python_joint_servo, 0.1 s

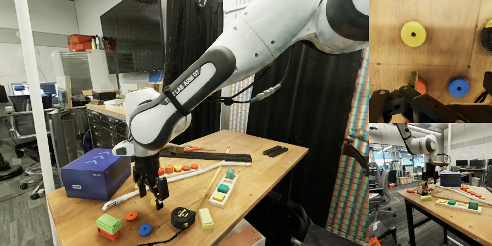R joints 12 16 11 -115 -3 129 -68, 544 227 57, -3 -1 -100, -100 -3 3, 82. Camera 115 474 432, 71 -66 -25, -68 -73 -3
arm.servo_j([0.201, 0.283, 0.200, -2.007, -0.045, 2.249, -1.182])
arm.gripper.move(0.082)

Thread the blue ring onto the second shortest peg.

arm.servo_j([0.233, 0.301, 0.233, -2.077, -0.074, 2.368, -1.241])
